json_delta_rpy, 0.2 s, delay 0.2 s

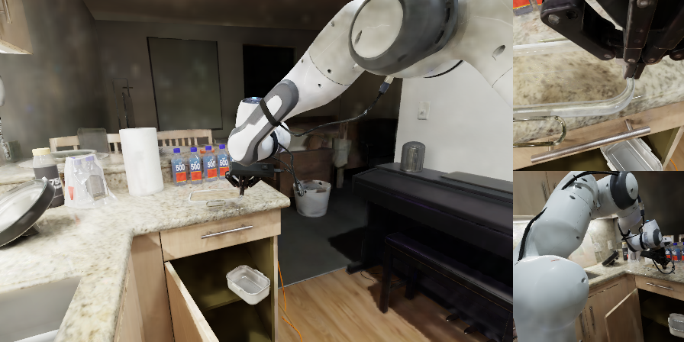R 798 96 65, 42 -2 -91, -30 -95 -11, 3. Camera 9 418 356, 87 -42 -25, -44 -90 -3

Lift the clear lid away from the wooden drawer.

{"arm": {"position": {"x": 0.4, "y": 0.2, "z": 0.1}, "grip": 0.00}}
